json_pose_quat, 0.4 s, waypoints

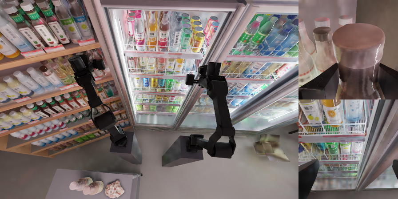R 351 -228 418, 75 1 -66, 0 -100 -2, 85. L 428 458 442, 94 20 -28, 21 -98 2, 37. Camera -164 39 1012, 50 3 -86, 7 -100 0
{"right": {"position": [0.351, -0.228, 0.418], "rotation": [0.007, -0.911, 0.004, -0.412], "gripper": 0.085}, "left": {"position": [0.428, 0.458, 0.442], "rotation": [0.057, -0.794, -0.092, -0.598], "gripper": 0.037}}

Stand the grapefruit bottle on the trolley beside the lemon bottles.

{"right": {"rotation": [0.008, -0.911, 0.004, -0.413]}, "left": {"position": [0.394, 0.455, 0.467], "rotation": [0.067, -0.804, -0.103, -0.581], "gripper": 0.000}}
